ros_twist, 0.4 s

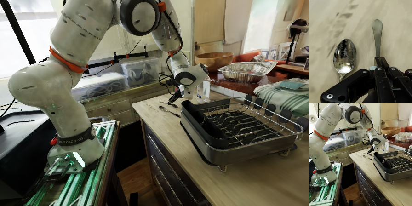R 442 379 35, -49 48 -73, 71 70 -1, 5. Camera 288 -452 452, 5 90 -43, 99 -11 -11

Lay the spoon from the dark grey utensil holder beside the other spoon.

twist: {linear: {x: 0.000, y: 0.000, z: -0.010}, angular: {x: -0.01, y: 0.01, z: -0.01}}
gripper: {position: 0.000}
